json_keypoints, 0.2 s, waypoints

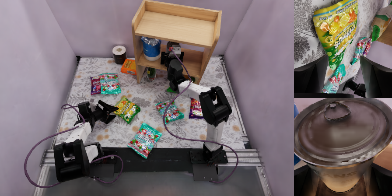R 545 -113 247, 100 -4 9, -4 -100 1, 70. L 250 229 70, 66 -50 -56, 42 -37 83, 60. Camera -177 21 951, 51 1 -86, 0 -100 -2
{"right": {"points": [425.9, -108.4, 236.6, 547.0, -68.1, 246.5, 543.6, -157.7, 247.3]}, "left": {"points": [170.9, 289.1, 137.2, 267.0, 214.2, 103.4, 233.7, 243.6, 37.3]}}

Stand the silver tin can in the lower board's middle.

{"right": {"points": [426.5, -109.0, 236.5, 546.9, -88.1, 246.4, 545.1, -137.9, 247.2]}, "left": {"points": [164.8, 287.1, 129.1, 258.5, 210.1, 93.2, 222.5, 238.2, 27.8]}}
